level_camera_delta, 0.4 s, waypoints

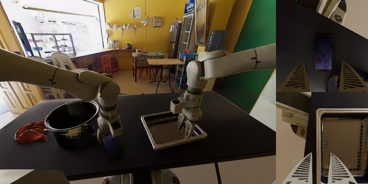R 238 454 424, 0 100 0, -25 0 97, 55. L -148 493 429, -12 97 19, -85 0 -53, 110. Base. Camera 570, 0 46 89, 100 0 0

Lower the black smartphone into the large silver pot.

R500500500500500500501 L499530497500500500499 B500500500
